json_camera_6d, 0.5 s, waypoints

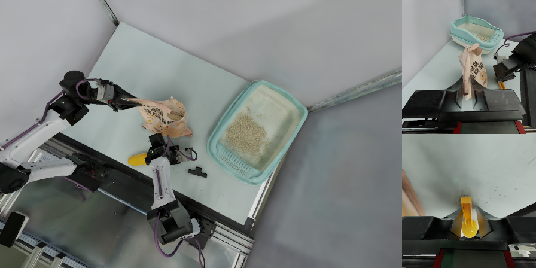R -182 117 884, 8 12 99, 12 98 -13, 35. L -246 -126 670, 98 4 18, -2 99 -11, 15. Camera 907, 1 -11 -99
{"right": {"position": [-0.182, 0.117, 0.884], "rotation": [0.989, -0.133, -0.060, 0.124, 0.984, -0.128], "gripper": 0.035}, "left": {"position": [-0.246, -0.126, 0.670], "rotation": [0.182, -0.101, -0.978, -0.021, 0.994, -0.106], "gripper": 0.015}}

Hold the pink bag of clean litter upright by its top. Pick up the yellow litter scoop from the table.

{"right": {"position": [-0.182, 0.115, 0.880], "rotation": [0.900, -0.086, 0.428, 0.142, 0.985, -0.101], "gripper": 0.035}, "left": {"position": [-0.246, -0.125, 0.671], "rotation": [0.180, -0.103, -0.978, -0.020, 0.994, -0.108], "gripper": 0.000}}
